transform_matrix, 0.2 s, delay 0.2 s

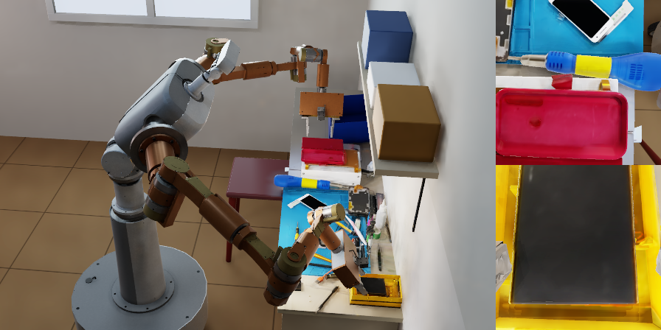R 820 -337 59, 56 0 -83, 2 -100 1, 69. L 681 239 223, 1 -44 -90, -100 -2 0, 79. Base. Camera 605 -1596 1325, -8 82 -56, 99 10 0
right matrix: 0.827 0.018 0.563 0.820 0.019 -1.000 0.003 -0.337 0.562 0.009 -0.827 0.059; gripper: 0.069
left matrix: 0.017 -1.000 0.007 0.681 -0.898 -0.019 -0.440 0.239 0.440 0.001 -0.898 0.223; gripper: 0.079
base: 0.000 0.000 0.000

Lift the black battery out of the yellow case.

right matrix: 0.826 0.019 0.563 0.820 0.019 -1.000 0.006 -0.334 0.563 0.006 -0.826 0.059; gripper: 0.070
left gripper: 0.078
